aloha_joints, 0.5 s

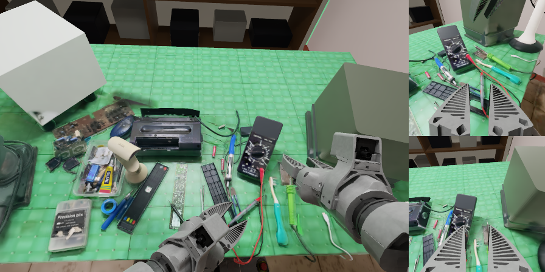R joints 53 -39 -153 -126 153 13 -46, 623 -205 180, 66 -9 -74, -13 -99 0, 50. L joints 67 34 30 -127 -38 63 -8, 523 -64 72, 49 -65 -59, -80 -60 -1, 45. Camera 416 44 620, 53 -5 -85, -2 -100 5
[1.177, 0.601, 0.528, -2.225, -0.664, 1.103, -0.146, 0.38, 0.926, -0.680, -2.675, -2.191, 2.667, 0.222, -0.796, 0.42]

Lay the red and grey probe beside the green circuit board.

[1.113, 0.533, 0.638, -2.092, -0.601, 1.037, -0.152, 0.29, 0.927, -0.679, -2.679, -2.191, 2.669, 0.223, -0.794, 0.42]
